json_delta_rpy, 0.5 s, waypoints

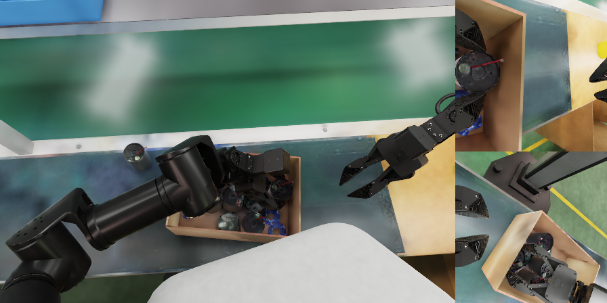R 311 -254 195, -26 54 -80, 91 42 0, 23. L 344 -130 80, -8 -66 -74, -99 12 0, 59. Camera 148 28 861, 38 -2 -93, -7 -100 0

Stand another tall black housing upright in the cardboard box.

{"right": {"position": {"x": -0.1, "y": 0.3, "z": -0.1}, "rotation": {"roll": 0.0, "pitch": -0.1, "yaw": -0.5}, "grip": 0.24}, "left": {"position": {"x": -0.4, "y": -0.9, "z": -7.1}, "rotation": {"roll": -0.1, "pitch": 0.1, "yaw": 0.0}, "grip": 0.56}}
